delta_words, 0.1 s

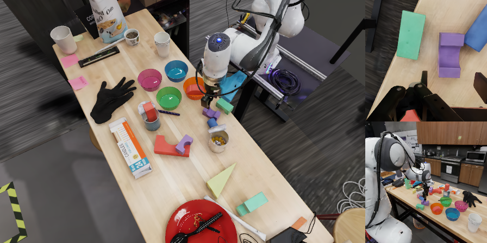R 117 867 546, 3 100 -2, -55 0 -83, 63. Camera 962, -1 89 46, 100 1 0

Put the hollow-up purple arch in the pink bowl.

R left 1 down 10 near 8 tipaway 1 tipleft 1 close 1
